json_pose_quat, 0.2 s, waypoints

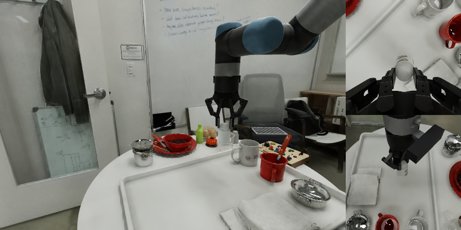R 618 24 240, -1 0 -100, -72 -69 1, 31. Camera 223 434 414, 85 -46 -25, -48 -88 -3
{"arm": {"position": [0.618, 0.024, 0.240], "rotation": [0.002, 0.920, -0.391, -0.003], "gripper": 0.031}}

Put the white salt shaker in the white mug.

{"arm": {"position": [0.647, -0.067, 0.226], "rotation": [0.002, 0.889, -0.458, -0.003], "gripper": 0.000}}
